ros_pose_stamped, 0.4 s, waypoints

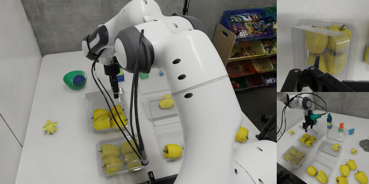R 643 133 186, -28 1 -96, -96 1 28, 87. Camera -112 214 860, 73 -19 -66, -26 -97 0
pose: {position: {x: 0.6426, y: 0.1333, z: 0.1858}, orientation: {x: 0.696, y: -0.704, z: -0.103, w: 0.099}}
gripper: {position: 0.0871}

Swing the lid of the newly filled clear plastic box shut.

pose: {position: {x: 0.5820, y: 0.1392, z: 0.1658}, orientation: {x: 0.696, y: -0.711, z: -0.071, w: 0.070}}
